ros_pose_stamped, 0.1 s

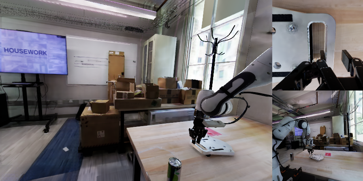R 575 -69 65, -1 11 -99, 1 99 11, 34. Camera 68 525 488, 94 -31 -15, -31 -95 4
pose: {position: {x: 0.5750, y: -0.0689, z: 0.0651}, orientation: {x: -0.004, y: -0.999, z: -0.053, w: 0.005}}
gripper: {position: 0.0344}

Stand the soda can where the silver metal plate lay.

pose: {position: {x: 0.5518, y: -0.0484, z: 0.1264}, orientation: {x: 0.002, y: -0.999, z: -0.044, w: 0.017}}
gripper: {position: 0.0747}
